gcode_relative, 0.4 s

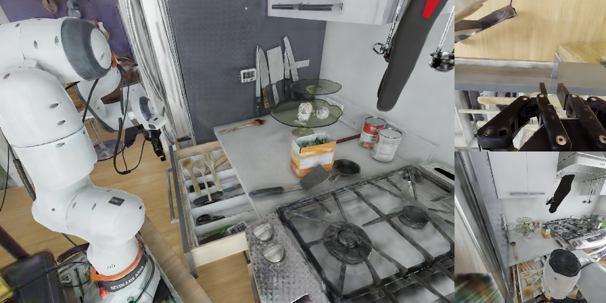R 315 383 15, 9 -5 -99, 38 92 -2, 20. Camera 44 -478 590, 49 66 -57, 75 -65 -10

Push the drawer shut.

G91 G1 X-24.1 Y2.9 Z-89.2 A-0.6 B-0.5 C-0.2 S20.1
